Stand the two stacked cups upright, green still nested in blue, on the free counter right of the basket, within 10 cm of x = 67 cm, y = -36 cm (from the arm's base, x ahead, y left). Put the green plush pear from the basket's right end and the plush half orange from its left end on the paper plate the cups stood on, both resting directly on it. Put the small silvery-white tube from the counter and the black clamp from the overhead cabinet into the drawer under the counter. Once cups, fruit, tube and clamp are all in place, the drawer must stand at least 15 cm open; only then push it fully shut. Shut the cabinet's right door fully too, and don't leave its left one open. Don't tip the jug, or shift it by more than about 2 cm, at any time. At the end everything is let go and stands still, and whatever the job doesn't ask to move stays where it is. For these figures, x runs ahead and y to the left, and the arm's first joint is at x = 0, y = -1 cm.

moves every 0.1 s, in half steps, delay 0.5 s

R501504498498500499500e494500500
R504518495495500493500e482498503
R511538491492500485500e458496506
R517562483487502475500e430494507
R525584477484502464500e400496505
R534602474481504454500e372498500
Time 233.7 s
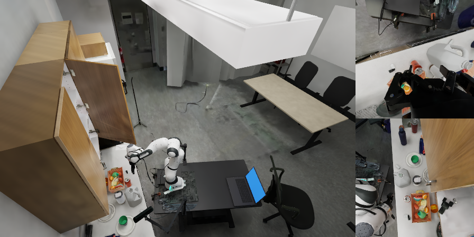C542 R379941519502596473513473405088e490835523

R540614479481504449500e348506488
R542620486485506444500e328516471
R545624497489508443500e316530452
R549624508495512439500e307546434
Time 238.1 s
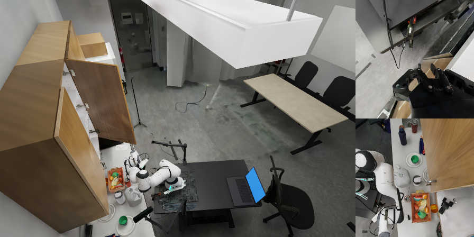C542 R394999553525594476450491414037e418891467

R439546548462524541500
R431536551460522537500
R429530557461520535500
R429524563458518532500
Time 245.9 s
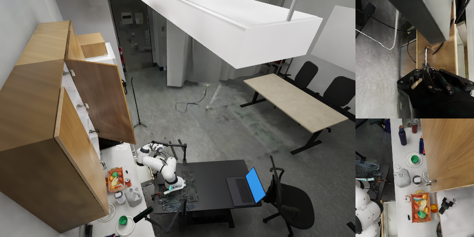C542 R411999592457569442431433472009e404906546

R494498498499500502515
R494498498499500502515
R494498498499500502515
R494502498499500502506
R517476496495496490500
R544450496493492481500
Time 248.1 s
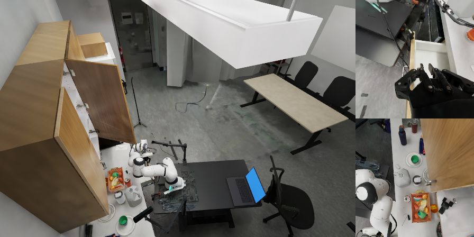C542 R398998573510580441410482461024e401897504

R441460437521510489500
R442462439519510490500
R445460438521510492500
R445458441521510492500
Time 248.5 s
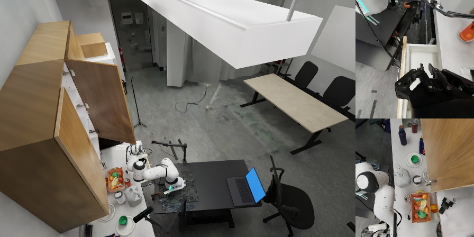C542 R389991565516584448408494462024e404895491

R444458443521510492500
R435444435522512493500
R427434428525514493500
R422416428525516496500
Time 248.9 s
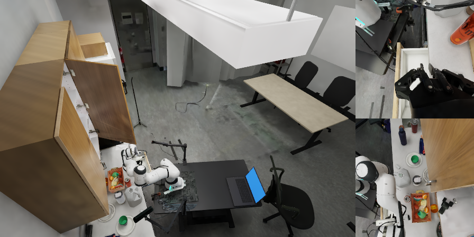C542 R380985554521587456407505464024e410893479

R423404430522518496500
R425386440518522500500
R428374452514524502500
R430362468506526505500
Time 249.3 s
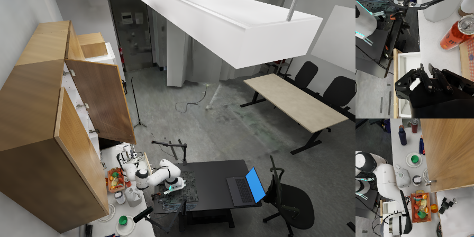C542 R372977544524590465406513469024e417892469

R430354476502526507500
R432350483496526510500
R431346487494526510500
R429342490489524512500
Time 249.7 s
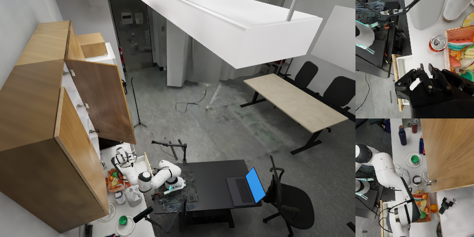C542 R361963533523594476404518478024e424889461

R427340495487524512500
R425338498487522512500
R422336498485522514500
R419336495482522514500
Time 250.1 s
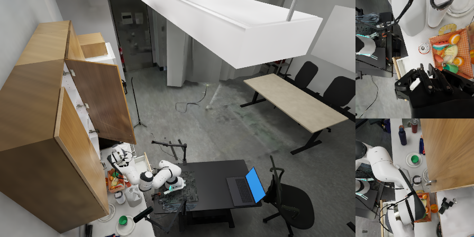C542 R352942528516597480401515491024e426884461

R416334490481522515500
R411332486478520516500
R433374489481514513500
R433372489481514513500
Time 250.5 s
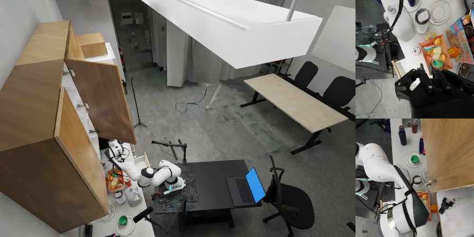C542 R343921527508597478400508502024e426876468

R426370481478516513500
R415354473474518514500
R408342462466520515500
R434372472470514513500
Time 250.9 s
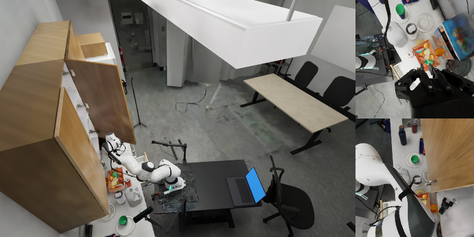C542 R333900526499596474401502513024e425868478

R438366467467514513500
R445382454461514514500
R441394437454516513500
R455420442464512511500
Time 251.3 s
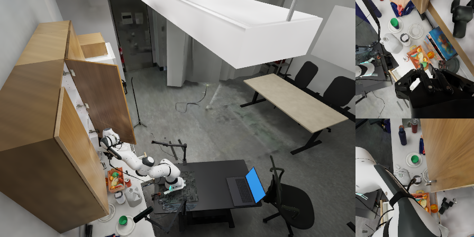C542 R323884523491594468403498523024e423863489

R463442451474508509500
R469456462484504510500
R471462469486504509500
R476464476489504509500
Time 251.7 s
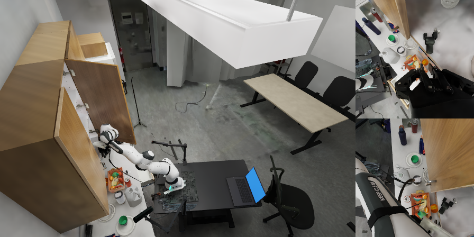C542 R314870518483588456405498532024e421860501

R476464479489504509500
R477466477489504509500
R476466476489502509500
R479468482489502509500
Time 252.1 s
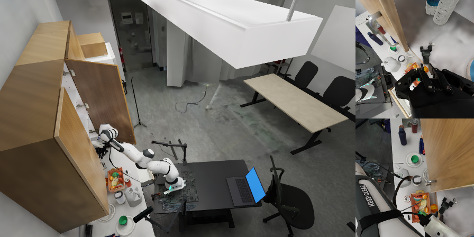C542 R311866511481583448406500535024e421859505

R481468486489504509500
R483468493489504509500
R484468494489504509500
R484468494489504509500
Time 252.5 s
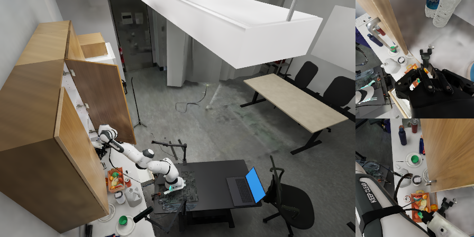C542 R310866508480582447406500535024e421859505

R484468494489504509500
R490472496491502508500
R496478499493500505500
R499488502
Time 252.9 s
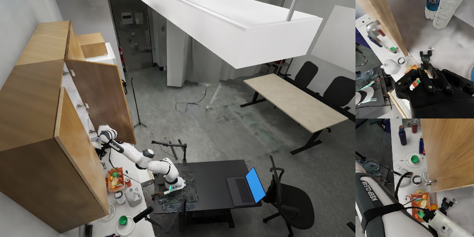C542 R309866507480582447406500535024e421859504

R499496504
R497502503
R499504502
R498504499
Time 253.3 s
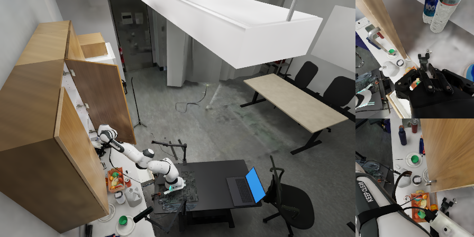C542 R307863506477580444407498536024e421859505

hold
R499504502
R499504502
R499506504
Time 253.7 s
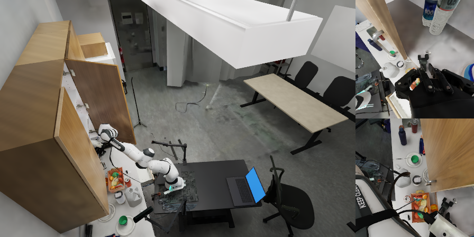C542 R307861506476578442407498536024e422858506

R499506504
R499506504
R499506504
R499504502
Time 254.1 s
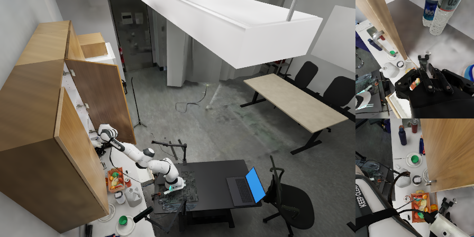C542 R307861506476578442407498536024e422858506

hold
hold
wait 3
R498514490500500500534
R495526482500500500534
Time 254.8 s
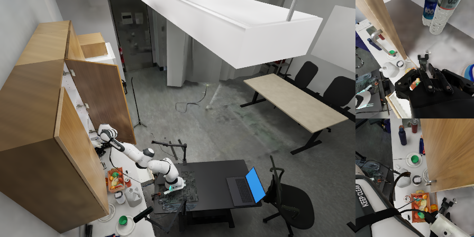C542 R307862506477579443407498536024e421859506

R493530478500500500530
R493536475500500500521
R494534476499500502511
R497532482
R501528487
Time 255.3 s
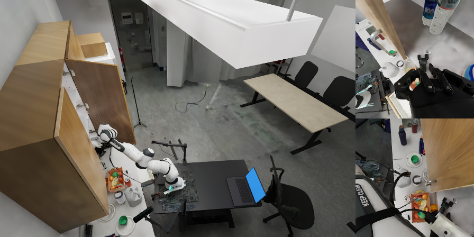C542 R307862506477579443407498536032e421859506

R501524490
R502524491
R502524491
R502524491
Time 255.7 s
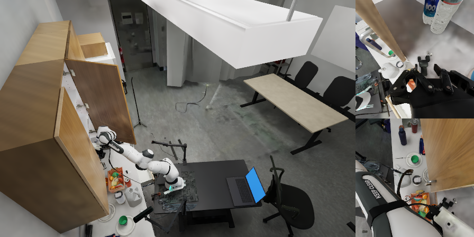C542 R305866502478579444407500536058e421860503

R502518494
R503514497
R506510500
R506508500
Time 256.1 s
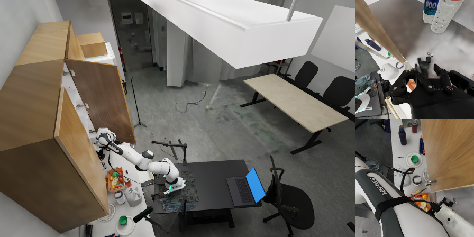C542 R304869501478579443407500537058e421860500

R506508500
R507508498
R507508498
R507508498
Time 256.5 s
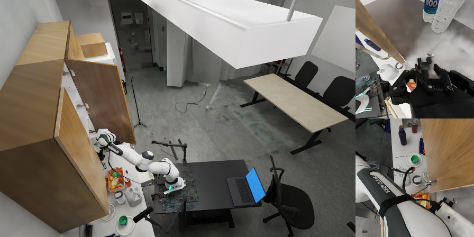C542 R304870500477579443407500537058e421861499

R507508498
R507508498498498499460
R507508498500498497460
R504510498500498497460
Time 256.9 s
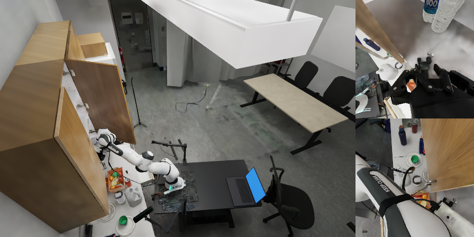C542 R304870500476579444407498537058e422860498

R501512498500498497460
R500512500500500497460
R500510500500500497460
R503482500503496503460
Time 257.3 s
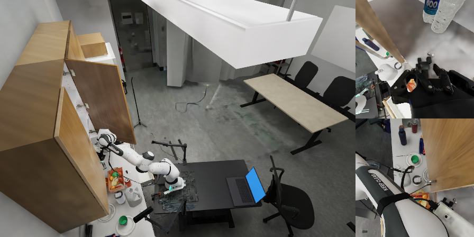C542 R304870500475579443407497537049e423860497

R506456502505492507490
R506456502505492507490
R504456501503494505490
R505462504
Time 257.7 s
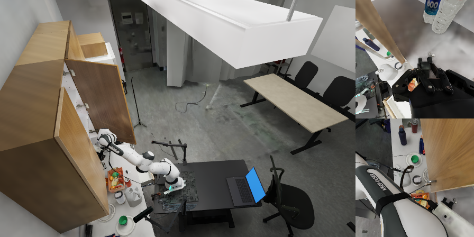C542 R304870500475579443407497536043e423859497

R503468505
R503472505
R502472504
R503476503
